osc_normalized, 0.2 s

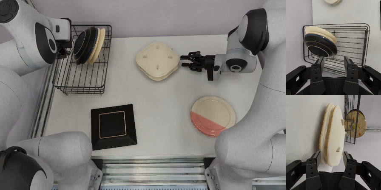R 548 -177 57, 29 92 -26, 8 25 96, 48. L 423 323 336, 44 -7 -89, -90 -1 -44, 42. Camera -154 5 973, 48 3 -87, -1 -100 -4

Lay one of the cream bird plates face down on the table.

[-0.002, -0.008, 0.039, 0.000, 0.000, 0.000, -0.13, 0.000, 0.000, 0.000, 0.000, 0.000, 0.000, 0.02]
